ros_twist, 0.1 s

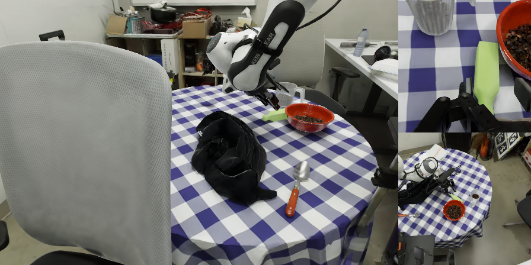R 506 -433 63, -49 -51 -71, -77 63 9, 55. Camera 401 402 439, 37 -77 -52, -90 -43 -1

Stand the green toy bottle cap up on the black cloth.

twist: {linear: {x: -0.027, y: -0.025, z: -0.094}, angular: {x: -0.18, y: -0.24, z: -0.31}}
gripper: {position: 0.055}
